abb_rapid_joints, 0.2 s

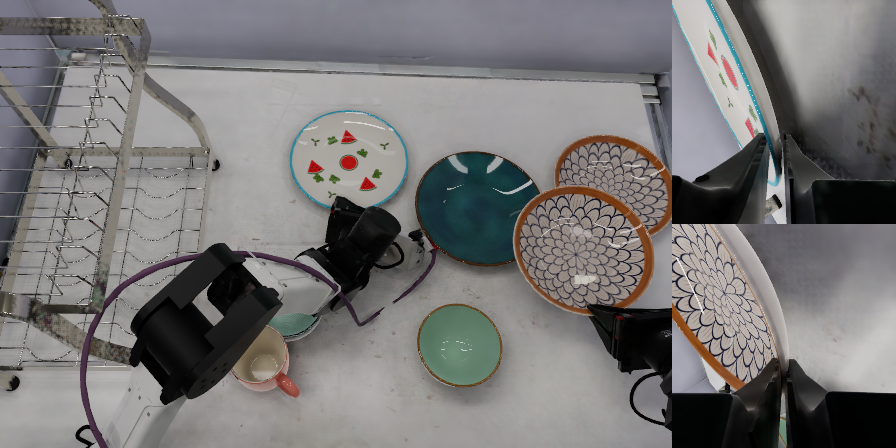R joints -32 56 28 -24 -24 59, 254 -350 101, 70 4 -71, -70 -11 -70, 4. L joints -45 130 73 19 -29 70, 455 16 15, 83 -13 -54, -53 11 -84, 12. Camera -9 25 908, 43 0 -90, 3 -100 1
T_ROB_R: MoveAbsJ [-32.5,56.2,27.9,-23.7,-24.4,59.1], vmax, fine, tool0;
T_ROB_R: g_MoveTo 4.2;
T_ROB_L: MoveAbsJ [-44.6,130.3,73.0,18.6,-28.9,70.1], vmax, fine, tool0;
T_ROB_L: g_MoveTo 12.4;

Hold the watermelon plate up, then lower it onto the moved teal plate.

T_ROB_R: MoveAbsJ [-47.7,52.0,26.2,-35.9,-34.1,43.3], vmax, fine, tool0;
T_ROB_R: g_MoveTo 0.0;
T_ROB_L: MoveAbsJ [-45.0,130.6,71.7,21.0,-29.8,69.7], vmax, fine, tool0;
T_ROB_L: g_MoveTo 0.0;
